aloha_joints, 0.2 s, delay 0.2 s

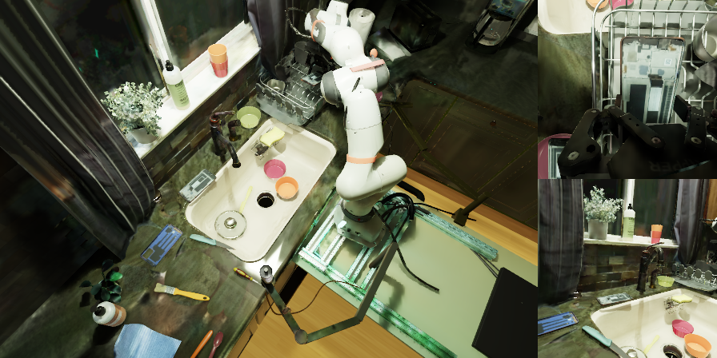R joints -28 38 -26 -74 27 95 33, -444 -502 152, 30 0 -95, -1 -100 -1, 78. Camera 652 64 1182, -41 -32 -85, -62 79 0
[-0.492, 0.668, -0.448, -1.298, 0.469, 1.659, 0.579, 0.88]

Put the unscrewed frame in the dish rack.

[-0.496, 0.717, -0.433, -1.348, 0.490, 1.770, 0.536, 0.63]
